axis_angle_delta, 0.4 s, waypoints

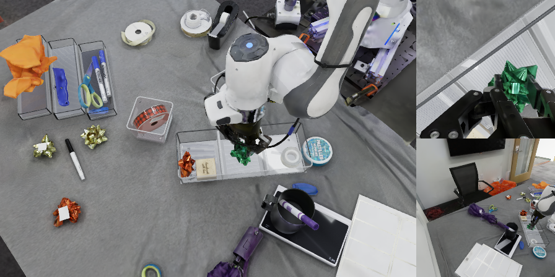R 537 30 34, 4 12 -99, -27 96 11, 33. Camera 863 257 863, -30 -34 -89, -75 66 0

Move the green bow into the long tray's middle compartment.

position: 0.5 0.0 -0.4; rotation: 0.19 -0.73 -0.65 0.7; gripper: 0.7
